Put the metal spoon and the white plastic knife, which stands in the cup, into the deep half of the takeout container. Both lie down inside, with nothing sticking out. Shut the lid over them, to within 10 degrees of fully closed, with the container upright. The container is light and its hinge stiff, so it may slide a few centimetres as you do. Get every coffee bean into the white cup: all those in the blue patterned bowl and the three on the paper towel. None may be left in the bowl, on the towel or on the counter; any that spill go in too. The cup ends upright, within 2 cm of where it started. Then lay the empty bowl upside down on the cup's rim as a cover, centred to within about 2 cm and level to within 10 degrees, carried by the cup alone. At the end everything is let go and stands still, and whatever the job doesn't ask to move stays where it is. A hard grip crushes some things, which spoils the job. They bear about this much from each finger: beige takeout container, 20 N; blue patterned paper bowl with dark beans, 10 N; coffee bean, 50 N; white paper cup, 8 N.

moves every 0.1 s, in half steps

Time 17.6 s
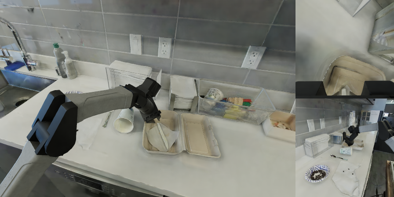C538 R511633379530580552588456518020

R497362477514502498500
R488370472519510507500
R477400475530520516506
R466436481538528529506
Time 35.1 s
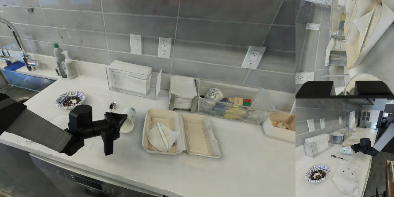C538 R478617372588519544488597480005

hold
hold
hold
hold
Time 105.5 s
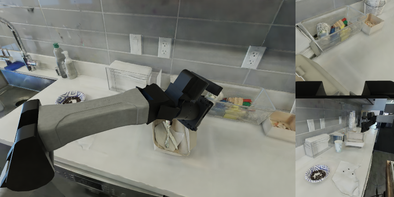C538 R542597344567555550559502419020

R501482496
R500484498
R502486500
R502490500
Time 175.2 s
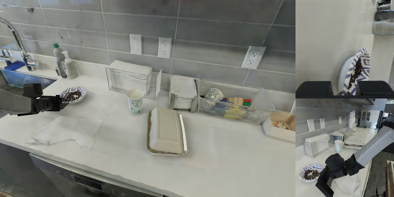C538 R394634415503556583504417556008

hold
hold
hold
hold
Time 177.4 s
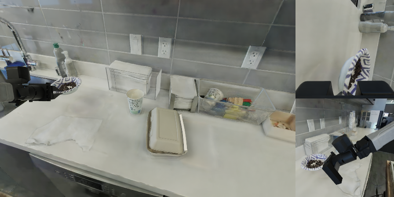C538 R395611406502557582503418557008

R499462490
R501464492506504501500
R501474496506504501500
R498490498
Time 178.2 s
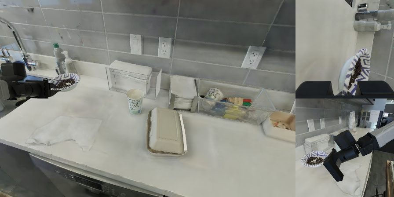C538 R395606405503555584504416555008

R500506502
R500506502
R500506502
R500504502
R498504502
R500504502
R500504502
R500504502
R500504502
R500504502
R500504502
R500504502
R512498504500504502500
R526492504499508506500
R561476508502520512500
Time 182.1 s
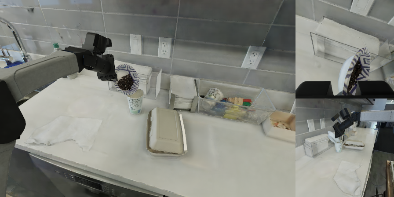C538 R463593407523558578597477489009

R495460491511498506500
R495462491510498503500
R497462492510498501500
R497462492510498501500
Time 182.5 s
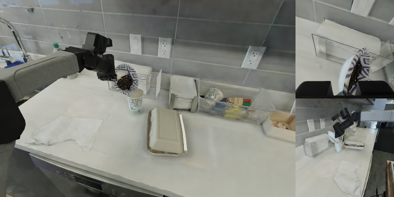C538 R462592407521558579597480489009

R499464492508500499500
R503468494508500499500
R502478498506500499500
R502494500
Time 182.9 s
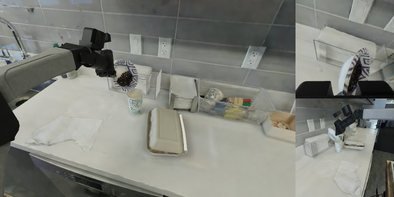C538 R462586406521553582597480489009

R502510500
R500516500
R500512500
R500508500
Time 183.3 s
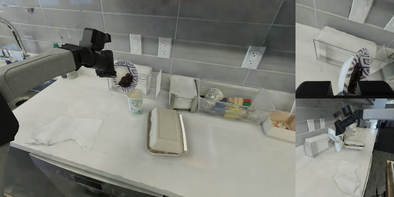C538 R462587406521554582597480489009

R500506502
R500506502
R500506502
R500506502
R500506502
R500506502
R500506502
R500506500
R502506500
R500506502
R500506500
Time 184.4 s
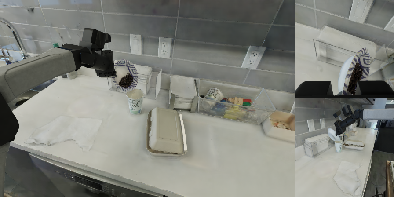C538 R462587406521554582597480489009

R502506500
R500504500
R500506500
R500504500
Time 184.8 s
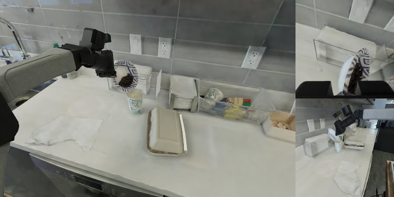C538 R462587406521554582597480489009

R500504500
R500504500
R508480499508500501500
R514458498516500502500
R519460495521498509500
R520462489522498513500
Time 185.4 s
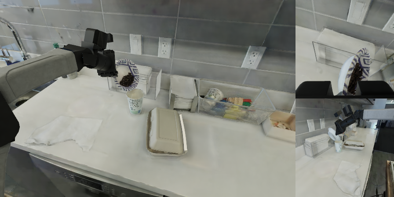C538 R465587406519552583598483488009

R516468484524498517500
R509460481526498520500
R502446484528496518500
R500430488530496514500
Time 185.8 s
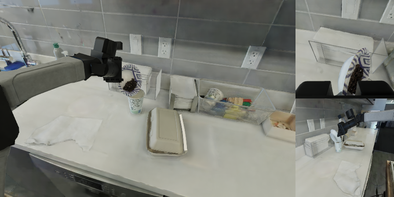C538 R468591403515549586599495486009

R500432488528496514500
R500434488528494514500
R498436488528494514500
R498436488527494512500
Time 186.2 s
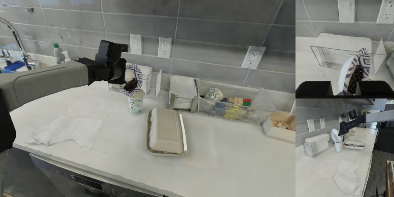C538 R470590401511544589599505485009

R498436488527494512500
R498438488525494511500
R498440486525494511500
R498440486525496511500
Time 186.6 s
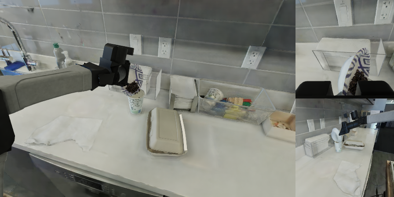C538 R472589400507538592598514486009

R496440485525496509500
R496440485523496509500
R496442485523494509500
R498442484523494509500
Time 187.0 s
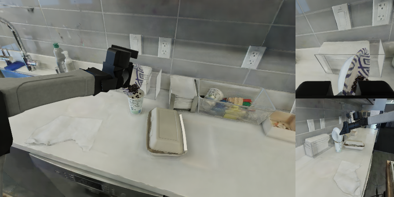C538 R473588399505532595597521488009

R502462484518496513500
R504482486516496516500
R500484488516496516500
R500486486514496516500
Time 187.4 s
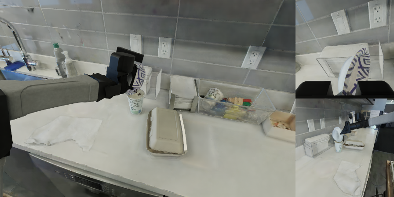C538 R475587398503526596595528489009

R498484486514496516500
R500482486514496516500
R500484486514496516500
R500486486514494516500
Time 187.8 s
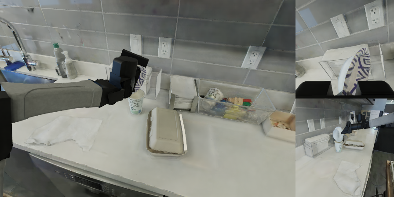C538 R477586396501520598593536492009

R500488484514494516500
R502492484514496518500
R502498486512496518500
R502500486512496518500
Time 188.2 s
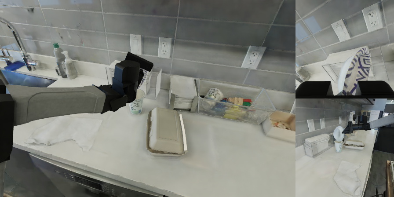C538 R478585394500513599590542495009

R502502488512494518500
R504506486511494520500
R506512487511496522500
R506516485511496522500
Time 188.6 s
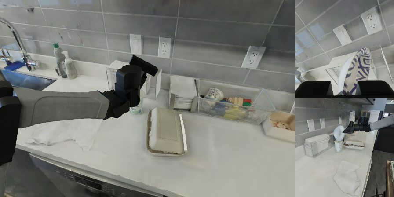C538 R480584393498506600587549499009

R506516487511496524500
R506514487511494522500
R506512485513494522500
R506512483513496522500
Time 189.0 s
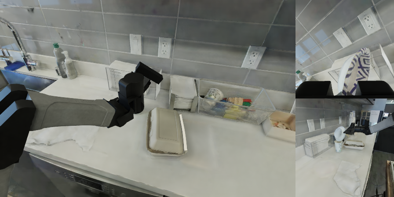C538 R482585391497499600583556503009

R506512483515496524500
R506512483515496526500
R508512483517494526500
R508514483517494526500
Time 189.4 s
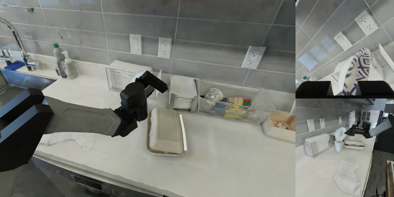C538 R484587389497491600576564508009

R506514485513496522500
R504514484509496519500
R495512495504498517500
R489512505500498514500
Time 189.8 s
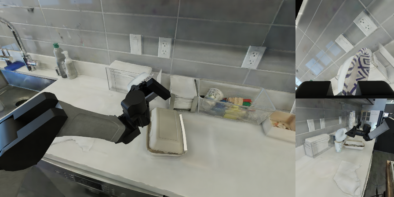C538 R485588388497485599571569513009

R491514507496498512500
R495516505497500510500
R499516504497500510500
R499516504495500509500
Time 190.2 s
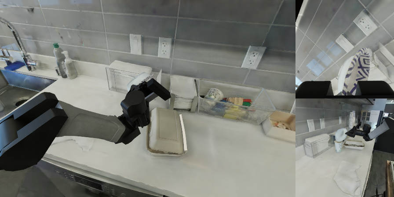C538 R484588388497485599570570513009

R499516504495500507500
R500514502495500507500
R499514504495500507500
R500514502497500508500
R500512502497500506500
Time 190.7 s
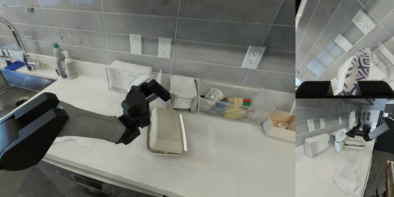C538 R485589388497486599568572512009

R498508502
hold
hold
hold
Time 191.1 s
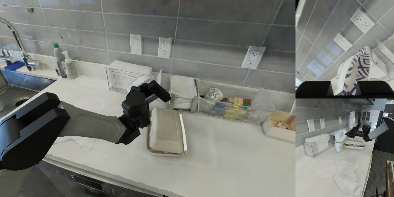C538 R484590389497487599567573512009

hold
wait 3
R500496500
R498472498506504497500
R497448495511506493500
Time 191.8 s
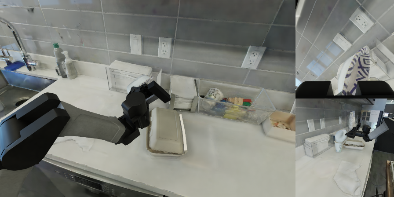C538 R485591389498487599566574511009

R497438495514510498500
R497426495518514502500
R494420497521520509500
R494418499524526513500
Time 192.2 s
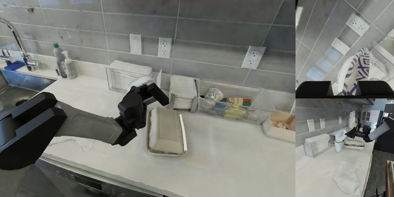C538 R485590389505485599562578508009

R492424503529534522500
R491434507532538529500
R490442511536544535500
R494446511537548539500
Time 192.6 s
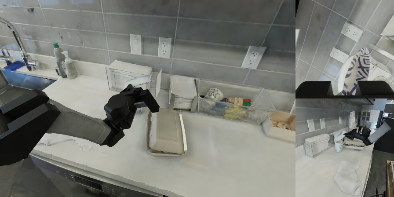C538 R481590392527481594546589504009

R497444508539552542500
R499440504541554542500
R505462505534554543500
R509488505528552544500
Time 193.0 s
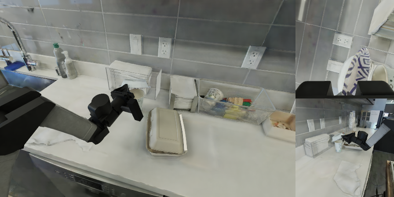C538 R477593397553483583524597505009

R510486499528544534500
R511482493529536526500
R514494490524526515500
R512508487519518507500
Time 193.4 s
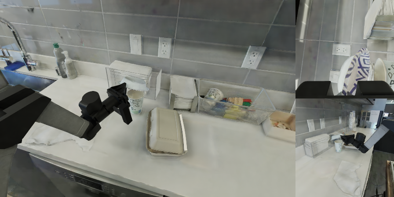C538 R476593398567483572513598512009

R510526489512512500500
R505532491507508495500
R499524492507504493500
R495512491507502491500
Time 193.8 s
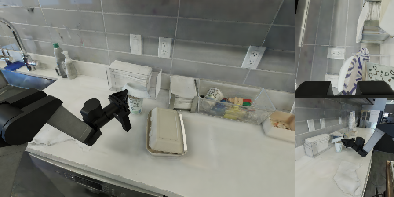C538 R477601396570484569512599512009

R493502491509500491500
R493498493507500493500
R493496495507500493500
R495494495505500495500
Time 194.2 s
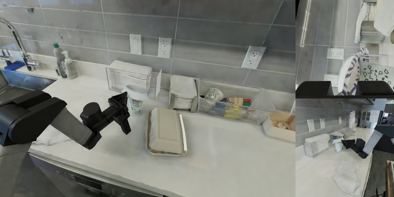C538 R477603395570482569513598513009

R496498499503500496500
R498504502502498500500
hold
hold
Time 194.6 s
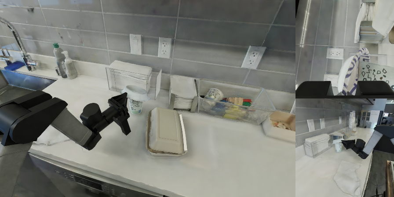C538 R476604395570482569512598513009

hold
R498496502
R498496502
R498492500
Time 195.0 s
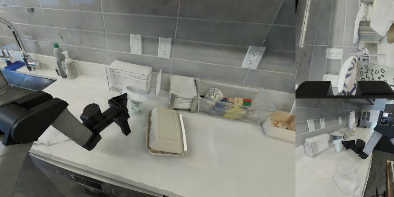C538 R476605395570483569512598513009

R500492500
R500492500
R500494502
R500494502
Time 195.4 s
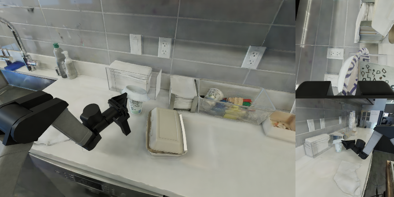C538 R476604395570482569512598514009

hold
hold
R500492500502500498540
R498484500506500497540
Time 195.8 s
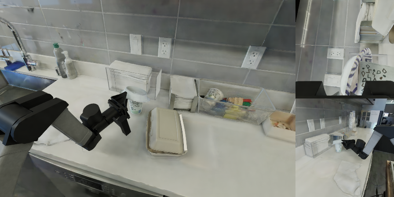C538 R476604395570481569513598514031

R498488500505500497530
R498494500504500499508
R500512502498500502500
R501526504493500505500
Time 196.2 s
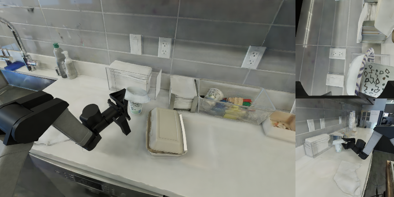C538 R476603395570479568513598516050

R501518504491500507500
R500504502493500509500
R500512502488500513500
R498516502486500514500
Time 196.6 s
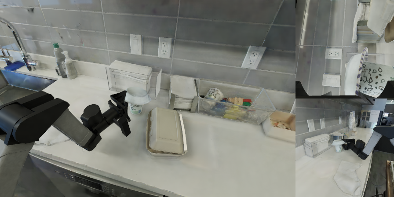C538 R477606395571484569510599512050

R496516499486500514500
R496514497486500514500
R491510489486500514500
R486508482486502512500
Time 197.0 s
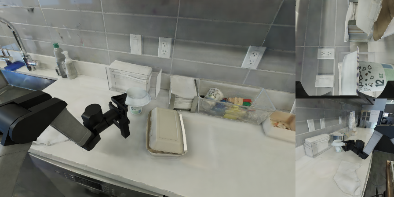C538 R476611395571493570503600506050

R472502468488502513500
R461496458490502511500
R452494451485502508500
R453490447481502505500
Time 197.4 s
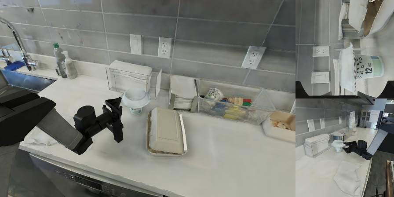C538 R470613391570500571498600501050

R453478443471502504500
R452470439463502505500
R452456437457502502500
R452454437451500501500
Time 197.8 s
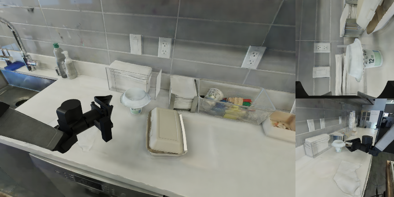C538 R462604383569509572496600491050

R466462453460502501500
R478476467466502499500
R491532477467504506500
R497570479468504510500
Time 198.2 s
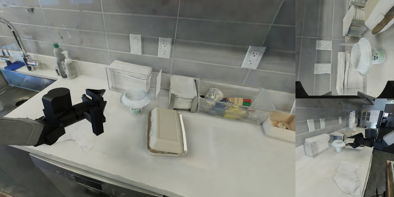C538 R457594379568515572497598482050

R499562480475504509500
R498546484481504505500
R498536484485502504500
R500532486488502502500
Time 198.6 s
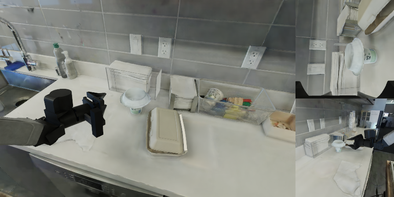C538 R457598378568521570495597476050

R500528486488502502500
R500528486488502502500
R500526488490502503500
R499518490492502501500
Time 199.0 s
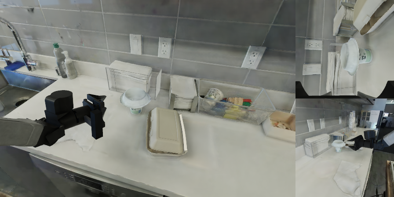C538 R456601377568524569493596473050

R501506494
R503496496
R500492498
R500490500
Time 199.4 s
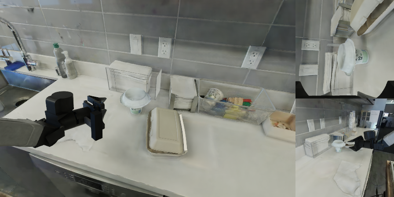C538 R456603376568527568493595470050

R500490500
R500490500
R500490500
R500490500
R500492500
R500494500
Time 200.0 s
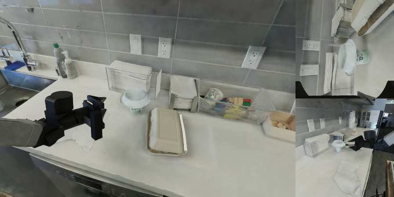C538 R456602376568526568493595470050

hold
hold
hold
hold
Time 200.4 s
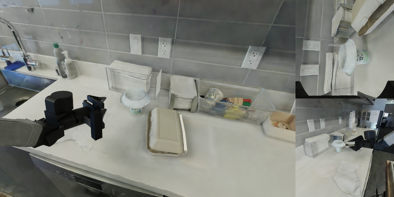C538 R456602376568526568493595471050

hold
hold
hold
hold
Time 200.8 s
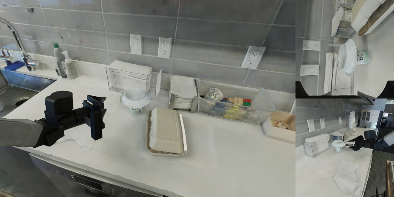C538 R456602376568526568493595471050

hold
hold
hold
hold
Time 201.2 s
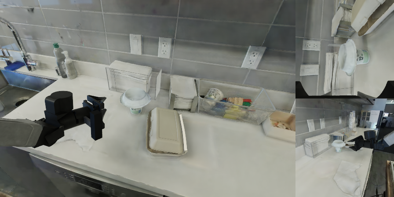C538 R456602376568526568493595470050

done
